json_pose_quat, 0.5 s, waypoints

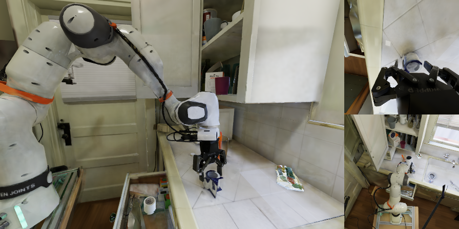R 600 -195 39, -3 -18 -98, 100 -4 -2, 88. Camera 260 -535 384, 44 88 -18, 90 -44 -1
{"arm": {"position": [0.600, -0.195, 0.039], "rotation": [0.053, 0.719, 0.689, -0.073], "gripper": 0.088}}

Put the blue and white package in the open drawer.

{"arm": {"position": [0.603, -0.196, 0.035], "rotation": [0.060, 0.717, 0.692, -0.063], "gripper": 0.048}}
